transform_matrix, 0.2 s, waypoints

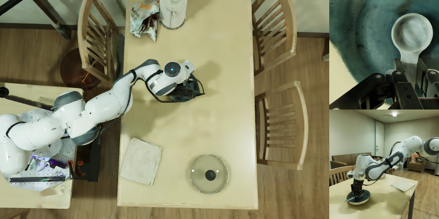R 732 389 31, 21 11 -97, -98 4 -21, 19. Camera 652 36 1350, -2 14 -99, 100 6 -1
matrix: -0.017 -0.978 0.209 0.732 -0.994 0.040 0.106 0.389 -0.112 -0.206 -0.972 0.031; gripper: 0.019

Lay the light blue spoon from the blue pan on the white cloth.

matrix: -0.018 -0.978 0.206 0.729 -0.994 0.041 0.105 0.386 -0.111 -0.203 -0.973 0.070; gripper: 0.000
